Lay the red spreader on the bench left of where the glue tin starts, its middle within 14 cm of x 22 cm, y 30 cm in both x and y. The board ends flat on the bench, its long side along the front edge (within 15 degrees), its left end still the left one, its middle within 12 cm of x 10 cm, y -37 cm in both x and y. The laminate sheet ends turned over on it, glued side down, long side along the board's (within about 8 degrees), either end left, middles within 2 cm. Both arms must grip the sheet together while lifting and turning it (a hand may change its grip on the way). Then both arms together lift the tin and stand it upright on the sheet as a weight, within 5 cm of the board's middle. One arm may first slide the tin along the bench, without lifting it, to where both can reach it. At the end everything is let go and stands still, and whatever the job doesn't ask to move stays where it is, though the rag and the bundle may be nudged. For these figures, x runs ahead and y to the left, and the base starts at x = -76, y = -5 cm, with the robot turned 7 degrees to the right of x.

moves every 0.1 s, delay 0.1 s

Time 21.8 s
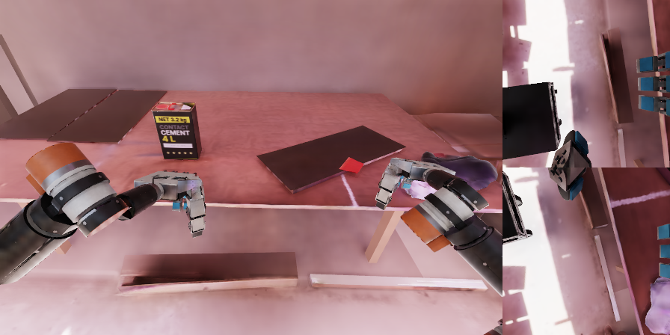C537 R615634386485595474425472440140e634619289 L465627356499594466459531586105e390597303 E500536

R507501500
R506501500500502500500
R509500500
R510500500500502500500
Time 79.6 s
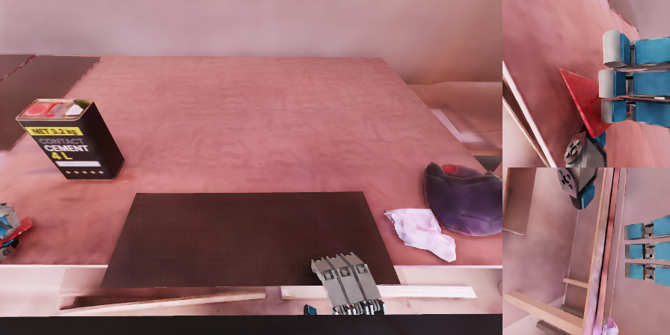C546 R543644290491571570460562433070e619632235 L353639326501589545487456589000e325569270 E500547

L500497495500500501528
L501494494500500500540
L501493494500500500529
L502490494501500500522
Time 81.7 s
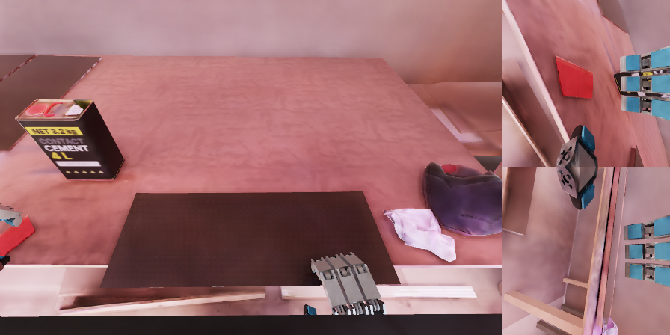C546 R543644290491571570460562433070e619632235 L359630314501586550486450586061e322565264 E500547

L507501492
L508501493501500499500e498505492
L510501492e498507491
L509501491501500499500
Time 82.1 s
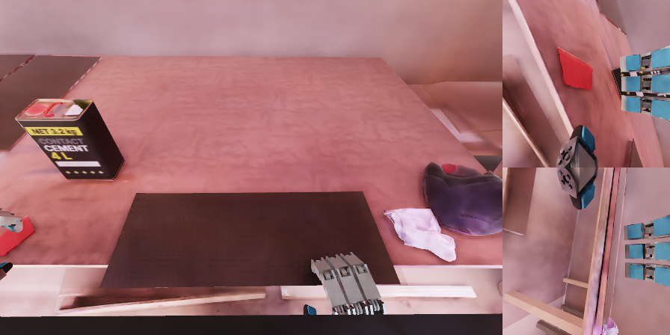C546 R543644290491571570460562433070e618632235 L363630309502585552486448584062e322569263 E500547

L510501491
L511502491501500499500
L511501492502500499500
L511502491e500509492
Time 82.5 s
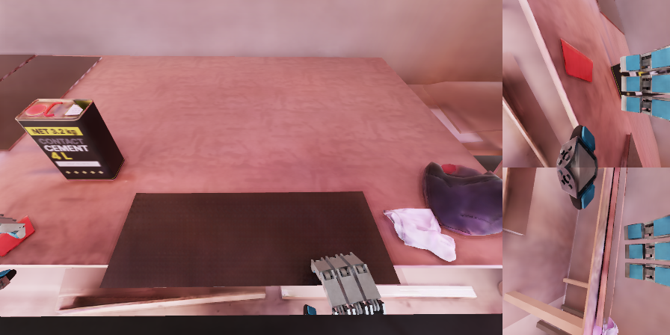C546 R543644290491571570460562433070e618632235 L367630306502584554485447583062e323572262 E500547

L507501494e498505491
L507501495501499499500
L511502495
L513503494501500499500
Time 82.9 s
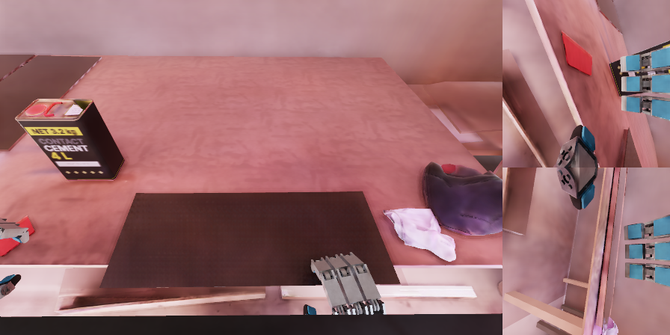C546 R543644290491571570460562433070e618632235 L371630304503583556484445582062e323575261 E500547

L512502494
L512503494501499499500e501510492
L513502494e501511491
L512502494501499499500
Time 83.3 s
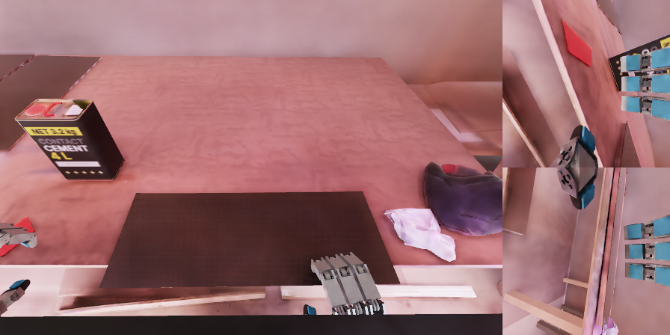C546 R543644290491571570460562433070e618632235 L377631301503582557483444581062e324580259 E500547

L509502496
L509502496
L512502495501500499500
L513503495501499498505
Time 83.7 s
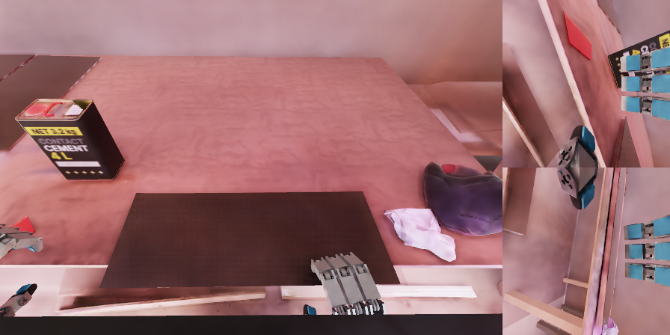C546 R543644290491571570460562433070e618632235 L381632299503581558482443580062e325584259 E500547

L513503495501499499505e503512492
L513502495e502510491
L511503494501499499500
L512503495
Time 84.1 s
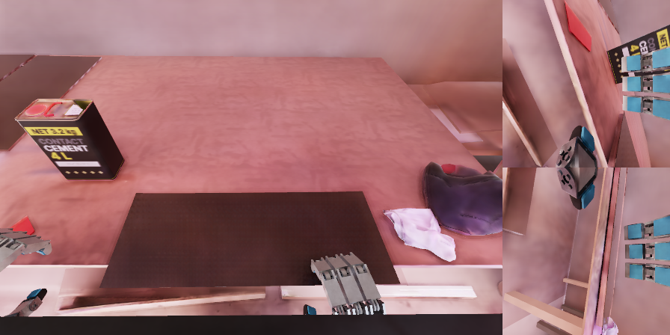C546 R543644290491571570460562433070e618632235 L387633297504580560480442579065e327589256 E500547

L511502496
L511501496501500499500
L512502495501499498500
L513503495
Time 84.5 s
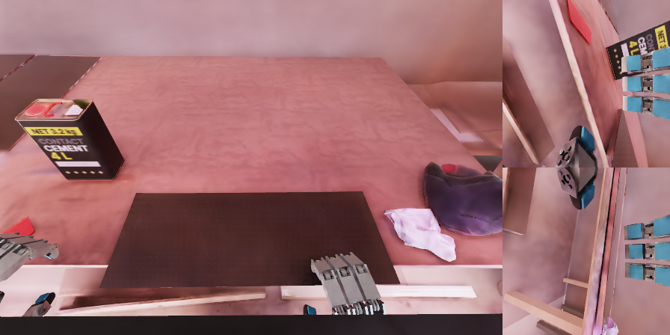C546 R543644290491571570460562433070e618632235 L392634295504579561479441578065e329594256 E500547

L513503495501500499500
L512502495
L513502495501499499500
L513502495e506512491
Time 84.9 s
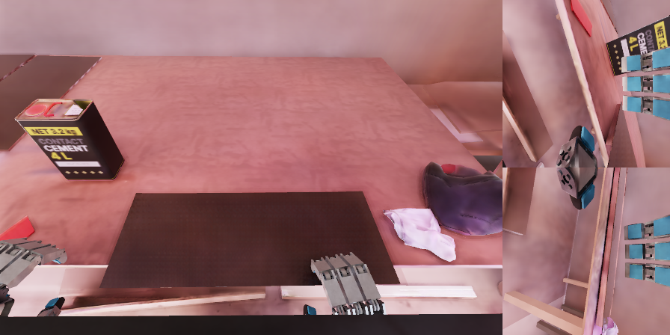C546 R543644290491571570460562433070e618632235 L397635293505578562478440577065e332599254 E500547

L510502496501500499500e504509491
L510502497
L513502497501499499500
R499500500 L513502496
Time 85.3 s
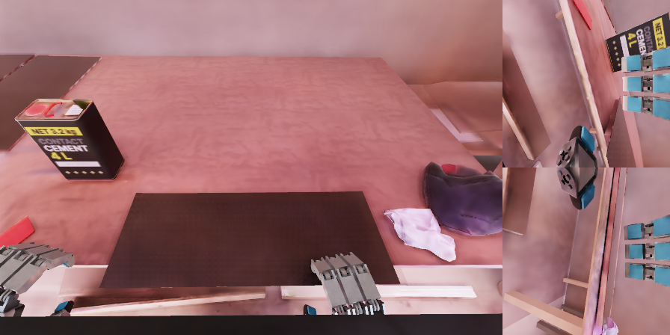C546 R543644290491571570460562433070e618632235 L403636291505577564476439575065e336604252 E500547

L513502496
L513502497501499499500
L513502497
L513502497
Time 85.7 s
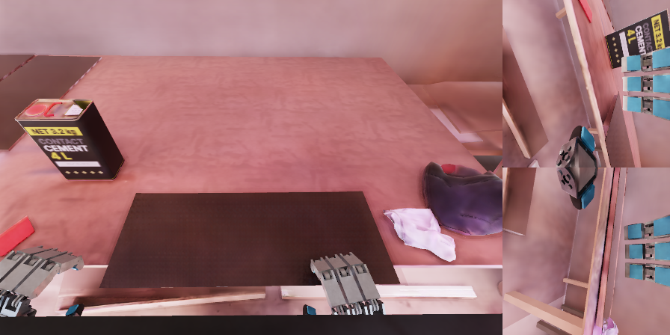C546 R543644290491571570460562433070e618632235 L408637290505576565475438575065e339609250 E500547

L510501497501500499500
L510501498
L513502499500499499500
L514502499
